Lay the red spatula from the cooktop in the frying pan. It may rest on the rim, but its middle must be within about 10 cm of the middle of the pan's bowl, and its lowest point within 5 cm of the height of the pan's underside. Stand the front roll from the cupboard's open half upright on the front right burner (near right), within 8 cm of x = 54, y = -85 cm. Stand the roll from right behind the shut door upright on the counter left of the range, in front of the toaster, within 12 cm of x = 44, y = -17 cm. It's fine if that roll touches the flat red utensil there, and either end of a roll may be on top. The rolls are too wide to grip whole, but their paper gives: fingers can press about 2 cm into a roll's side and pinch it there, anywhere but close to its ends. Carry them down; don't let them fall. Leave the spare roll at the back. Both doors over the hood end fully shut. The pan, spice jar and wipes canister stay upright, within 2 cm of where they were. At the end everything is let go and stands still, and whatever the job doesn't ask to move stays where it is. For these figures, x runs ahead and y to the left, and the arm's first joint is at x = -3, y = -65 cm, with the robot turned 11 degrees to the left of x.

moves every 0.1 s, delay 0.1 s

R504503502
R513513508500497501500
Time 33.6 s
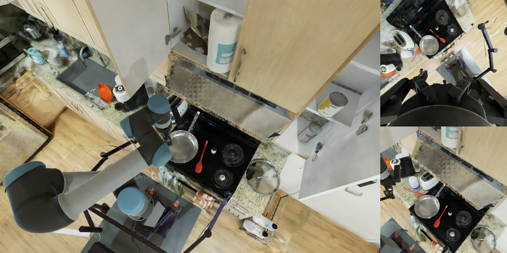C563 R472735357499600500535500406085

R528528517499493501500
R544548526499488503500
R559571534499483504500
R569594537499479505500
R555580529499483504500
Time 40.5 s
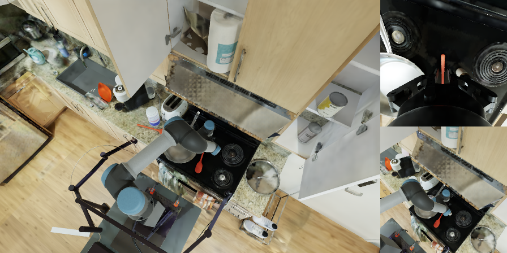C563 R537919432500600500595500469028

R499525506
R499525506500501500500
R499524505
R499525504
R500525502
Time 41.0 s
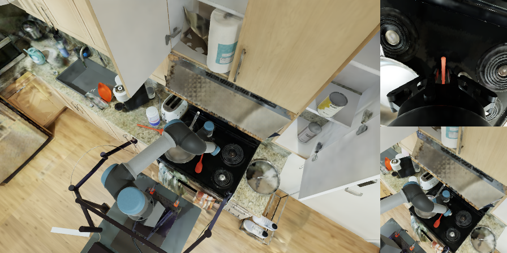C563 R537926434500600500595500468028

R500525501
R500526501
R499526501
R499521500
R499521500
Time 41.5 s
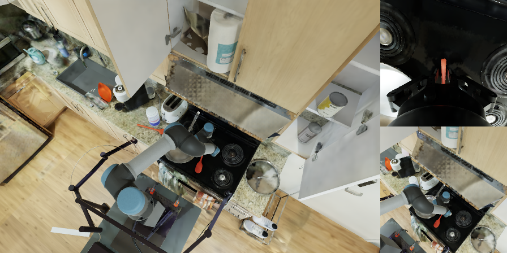C563 R537934434500600500595500468028

R499520500
R500518500
R500517500
R500513499
R500511499
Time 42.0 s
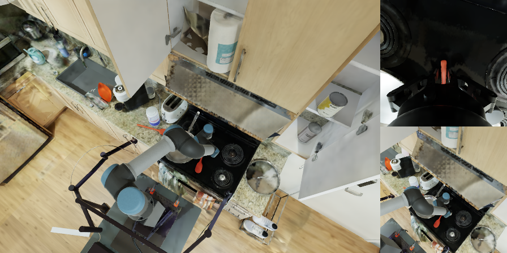C563 R537939434500600500595500468028

R499508499
R500505499
R500503499500500500472
R500502500500500500472
R500501500500500500472
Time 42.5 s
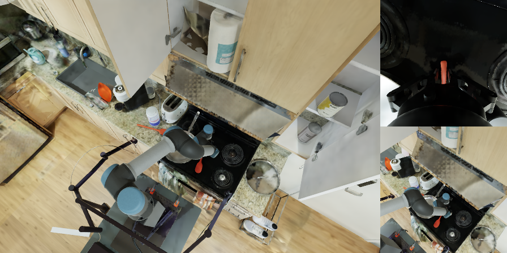C563 R537941434500600500595500468028

hold
R500500499500500500484
R499499499500500500484
R499499499500500500484
hold
hold
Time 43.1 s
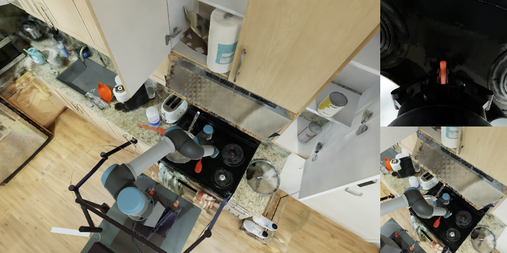C563 R537941434500600500595500468016

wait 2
R499493499
R499487499
R499481499
R501476500
R502472502
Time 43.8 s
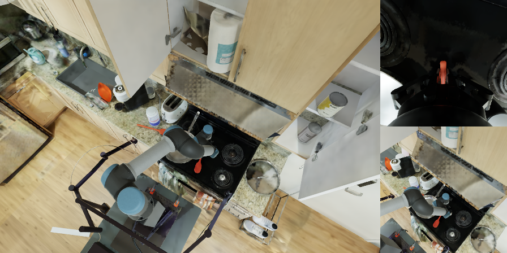C563 R536940433500600500595500468016

R503471503
R503470503
R503470503
R503470503
R503469503
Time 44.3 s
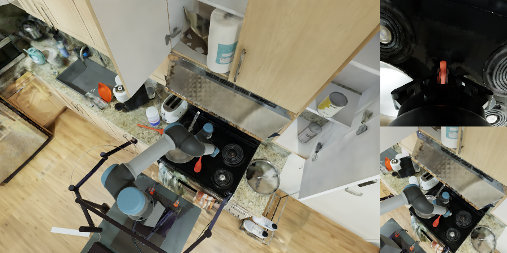C563 R536933433500600499595500468016

R503469503
R503469503
R503473503
R503473503
R503472503
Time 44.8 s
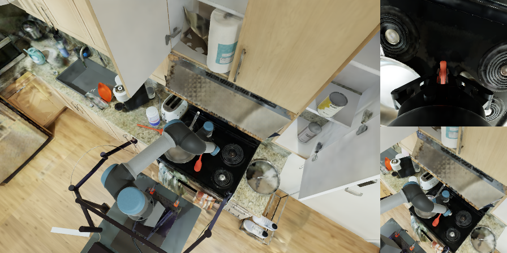C563 R536926433500600499595500468016

R503471503
R503470503
R503473503
R503478503
R503484503
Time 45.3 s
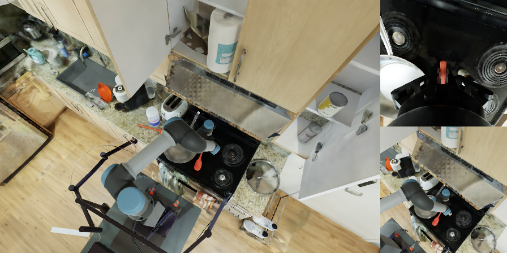C563 R536919433500600499595500468016

R503488503
R503491503
R503493503
R503494503
R502496502
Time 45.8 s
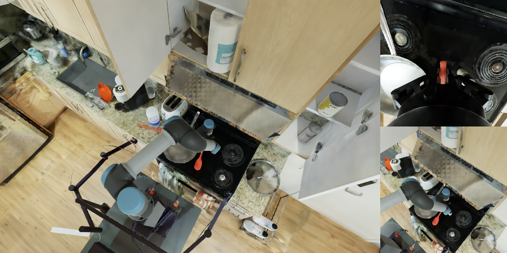C563 R536917434500600500595500468016

R502497501
R501499501
hold
hold
hold
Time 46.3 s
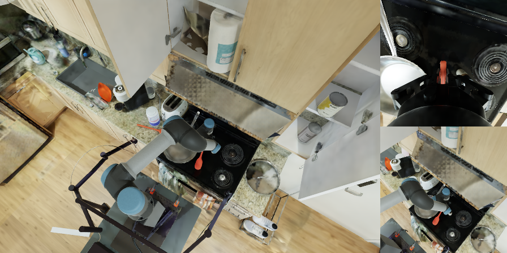C563 R537915434500600500595500468016

hold
R499502499
R499502499
R499502499
R499502499
R485502510501499500490
R450500537505495498490
R403498568510491497490
R409498564510491497490
R375495577514488497490
R402497557511491498490
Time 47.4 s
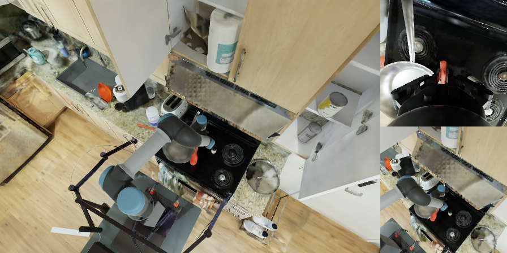C563 R522915447503600506596499473016

R386495558512490498490
R397495548510491499490
R420497534508493500490
R446498521505495500490
R469500510503497500490
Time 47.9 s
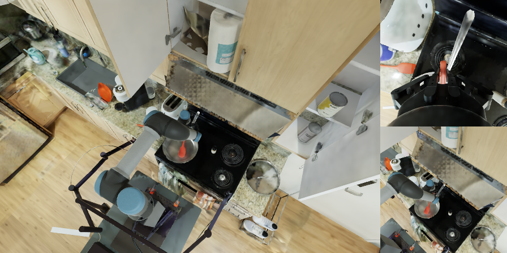C563 R492913465504598518598499482016

R483501504
R491501501
R495502499
R497502499
R498501499
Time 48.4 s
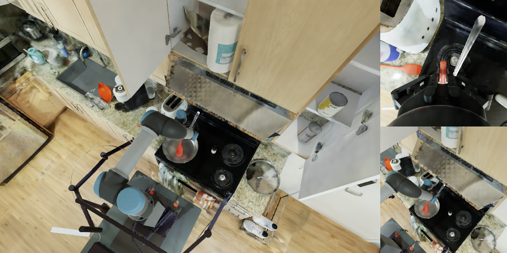C563 R487913467504598520599500484016

hold
hold
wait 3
R501506500
R501512500
R501517500
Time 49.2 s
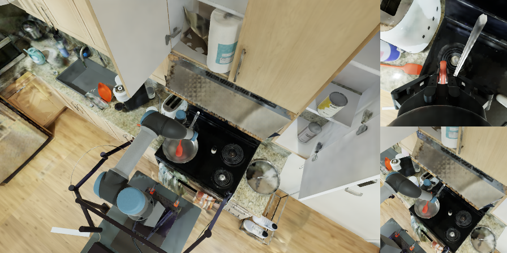C563 R486913467503598520599500484016

R501520500
R501522500
R502523500
R502520501
R502516501
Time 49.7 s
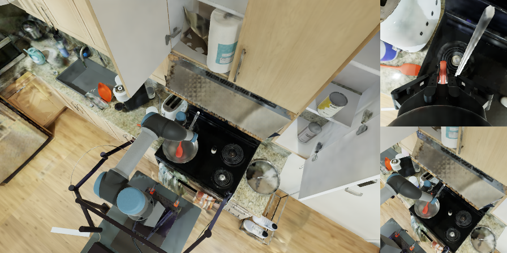C563 R486919466503598520599500484016

R501512501
R501510500
R501508500
R501506500
R502504500
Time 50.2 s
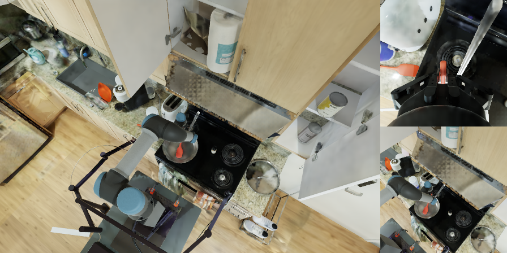C563 R486923466503598520599500484016

R502502501500500500518
R502501501500500500518
R502500501500500500518
R501500501500500500518
R501500500500500500511
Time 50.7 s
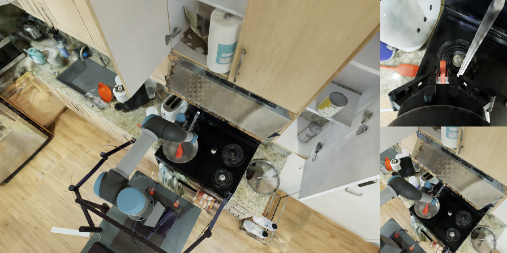C563 R486924467503598520599500484029

hold
hold
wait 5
R500494500500500500540
R500488500500500500540
R500482500500500500540
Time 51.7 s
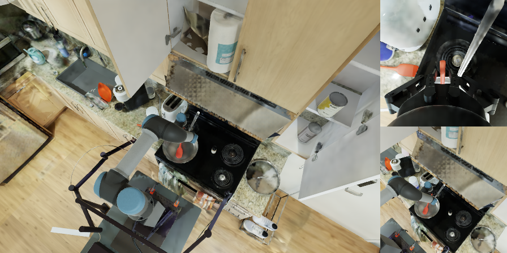C563 R486924466503598519599500484034

R501476502500500500540
R501473503501500500536
R502476504501500500521
R502475504501500500511
R502474504501500500510
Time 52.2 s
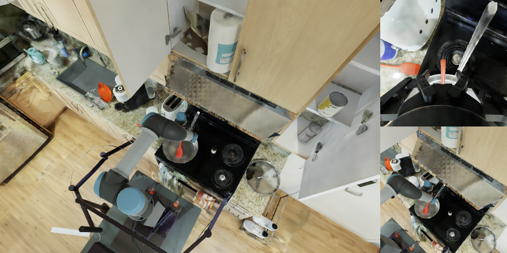C563 R486919466503598519599500484079

R502472504
R502471504
R502470504
R502475504
R502480504
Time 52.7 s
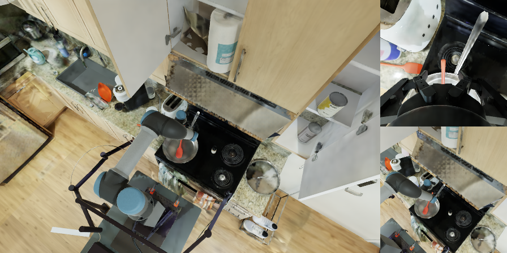C563 R486913466502598519599501484085

R502486504
R502490504
R502492504
R502493504
R502494504
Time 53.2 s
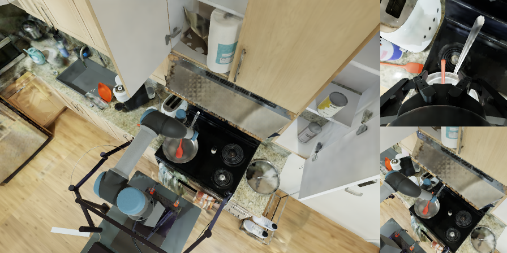C563 R486910466503598519599500484085

R501496503
R501497502
hold
hold
hold
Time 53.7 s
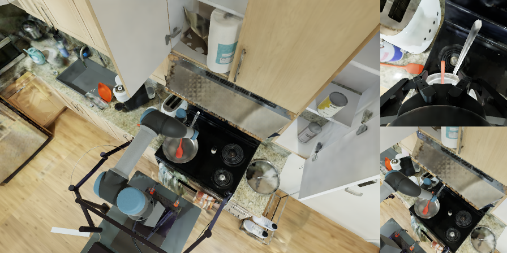C563 R486908467503598520599500484085

R499502499
R499502499
R499502499
R499502499
R499502499
R499502499
R499502499
R500498499
R501488497500501500500
R502471495
R504450492501502499500
R505428487503503499500
R505409481504504499500
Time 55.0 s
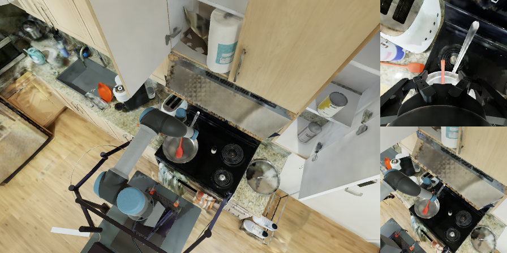C563 R486903465503598520599500484085

R503393472504505499500
R500381461505505499500
R499405467504504499500
R495401458504504499500
R490398449504504499500
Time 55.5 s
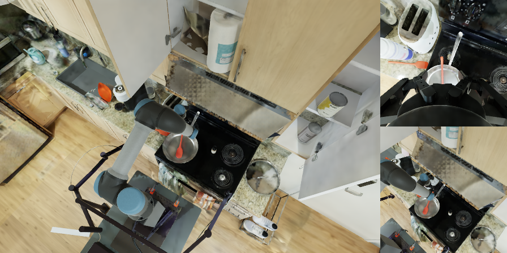C563 R486874457505597523598500480085

R483391436504505499500
R485413447504504499500
R480413439504504499500
R476416432504504499500
R471415423504504499500
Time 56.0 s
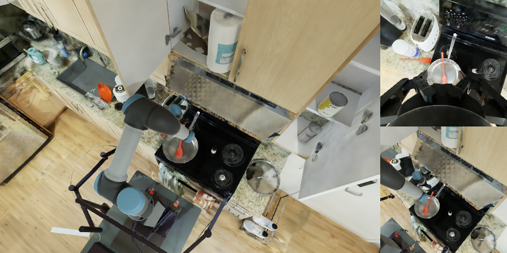C563 R481846441507596527597500476085

R468418418504504499500
R466427419504504500500
R468439426504504500500
R472453438504503500500
R479466453503503500500
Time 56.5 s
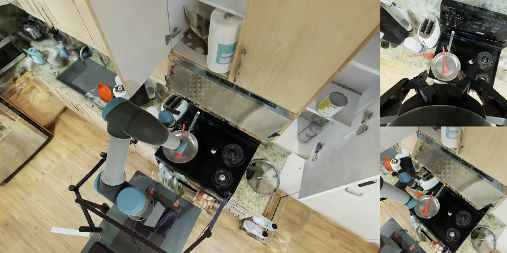C563 R470822416508595530596500472085

R486478470
R492487483
R496492491
R499495496
R500497498
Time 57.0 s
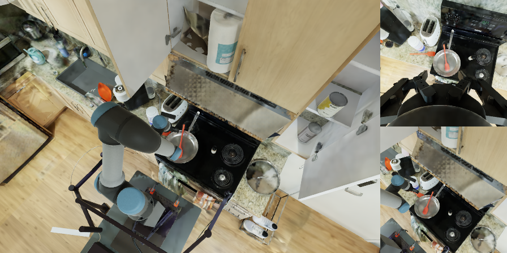C563 R467817409509595531595501470085

R501497499
R501498500
hold
hold
hold
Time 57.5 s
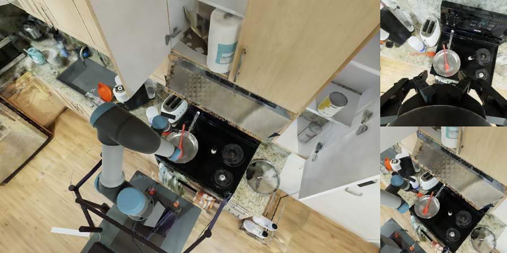C563 R467817408509594532595501470085

R504488507501501498500
R513454523504506496500
R523404541509512493500
R527350552514518490500
R522367543512515492500
R514398530509511494500
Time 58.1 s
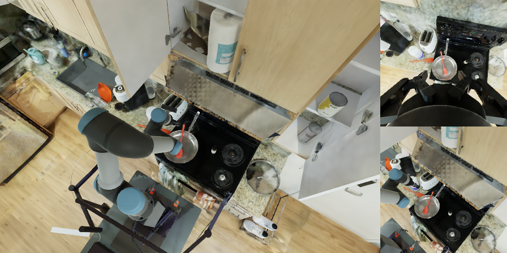C563 R472798416517592536592498462085

R508380523511513494500
R504366516513514494500
R501387511511512495500
R499398506510510496500
R497433502507506497500
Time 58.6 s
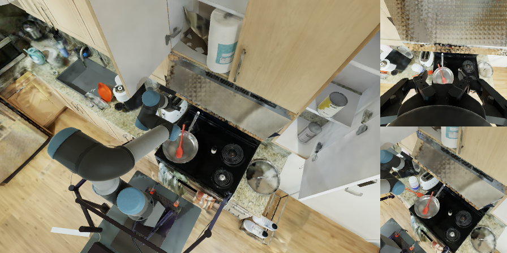C563 R476758424530585544585497448085

R497458500504504499500
R498477500
R498489500
R499495501
R499498501
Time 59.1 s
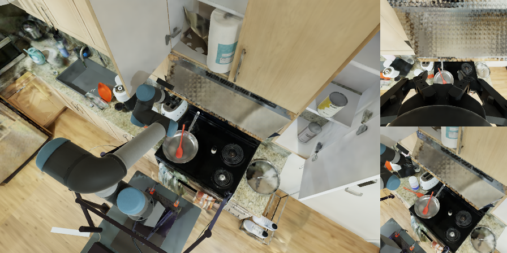C563 R475748423532583546583499444085

R499499501
hold
hold
R505493505501500499500
R521472515503501498500
R543440527507502496500
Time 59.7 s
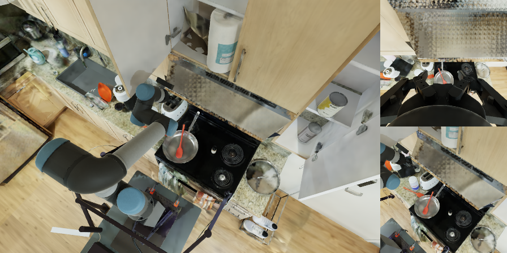C563 R475747424532582546583499445085

R567404538510504495500
R560416532509504495500
R574392532511505494500
R557419522508504495500
R569395520510505494500
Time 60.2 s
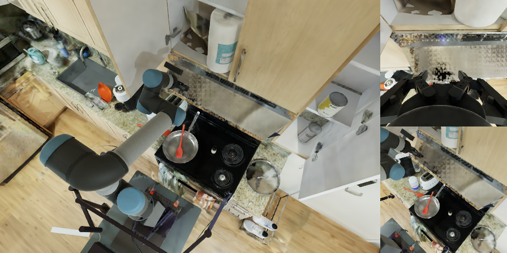C563 R493719434539575553581499441085

R577378514512506492500
R563399510510505494500
R565391504510505493500
R558399498509504493500
R548415496507503494500
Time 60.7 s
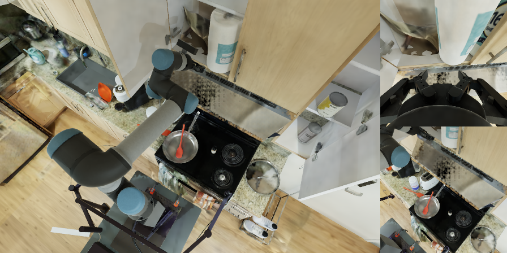C563 R511690437546567558578500437085

R535440495505502496500
R523465496503502497500
R514483498
R508494499
R506500500
